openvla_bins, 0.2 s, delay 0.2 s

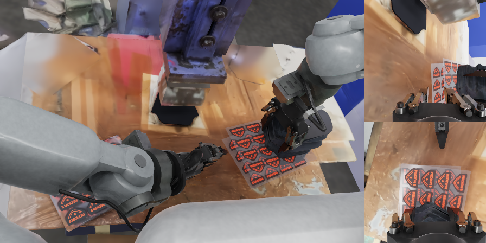R 199 39 837, -12 50 86, -49 -78 39, 61. L 79 73 809, 58 -6 81, 65 -56 -51, 31. Camera 714, 24 -54 -81

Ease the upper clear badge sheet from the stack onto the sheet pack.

129 128 129 128 128 128 171 131 128 131 129 128 127 87
